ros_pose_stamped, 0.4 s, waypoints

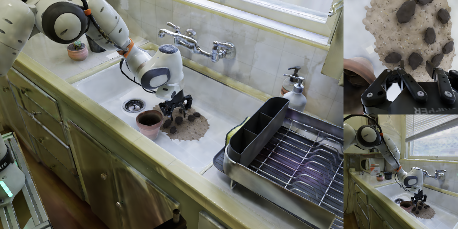R 692 11 56, 15 2 -99, 94 -30 13, 48. Camera 91 -843 918, 43 64 -63, 83 -56 0
pose: {position: {x: 0.6922, y: 0.0108, z: 0.0560}, orientation: {x: 0.804, y: 0.590, z: 0.065, w: 0.034}}
gripper: {position: 0.0482}

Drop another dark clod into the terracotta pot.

pose: {position: {x: 0.7006, y: 0.0115, z: 0.0331}, orientation: {x: 0.804, y: 0.590, z: 0.068, w: 0.034}}
gripper: {position: 0.0477}
